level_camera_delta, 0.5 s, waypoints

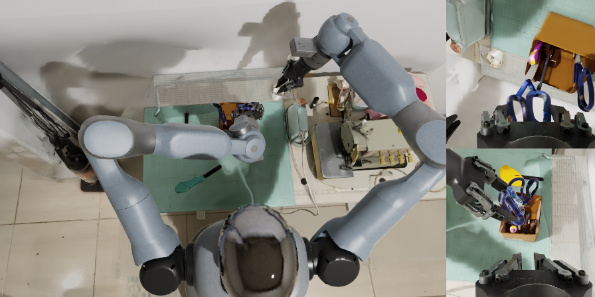R 172 967 502, -37 93 -4, -12 0 99, 18. L 71 1019 464, 6 71 70, -94 28 -20, 64. Camera 1267, -1 96 29, 100 1 0

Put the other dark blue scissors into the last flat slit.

R500500500500500500501 L497512499500500500459
